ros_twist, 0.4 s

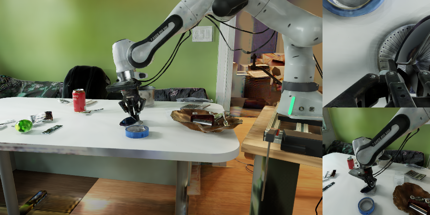R 614 318 32, -17 -3 -99, 97 16 -17, 20. Camera -30 1141 352, 51 -83 -25, -85 -52 0

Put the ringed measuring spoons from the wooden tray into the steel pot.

twist: {linear: {x: -0.012, y: -0.011, z: 0.105}, angular: {x: -0.03, y: -0.01, z: -0.06}}
gripper: {position: 0.050}
